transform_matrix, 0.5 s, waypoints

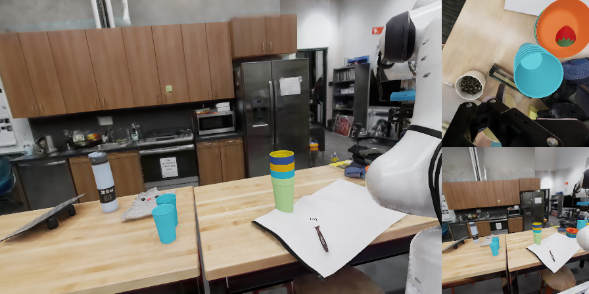R 431 -508 239, -1 0 -100, 89 45 -1, 88. Camera -222 447 479, 94 -24 -24, -27 -96 -10
matrix: -0.454 0.891 -0.009 0.431 0.891 0.454 -0.001 -0.508 0.003 -0.009 -1.000 0.239; gripper: 0.088

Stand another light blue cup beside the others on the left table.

matrix: -0.453 0.891 -0.007 0.430 0.891 0.453 0.000 -0.500 0.003 -0.006 -1.000 0.192
